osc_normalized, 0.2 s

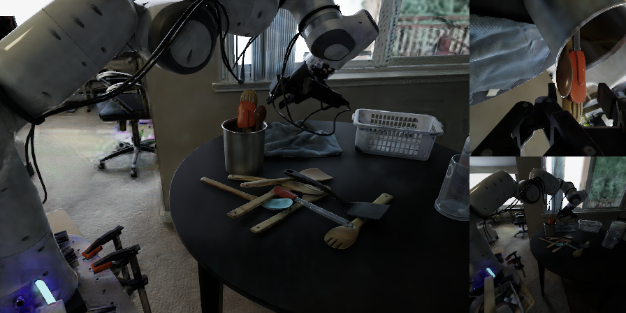R 731 57 230, -16 70 -70, -87 24 43, 48. Camera 5 -568 525, 59 67 -45, 74 -67 -2

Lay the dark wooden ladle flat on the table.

[-0.011, 0.105, -0.078, 0.181, 0.037, 0.004, -0.11]
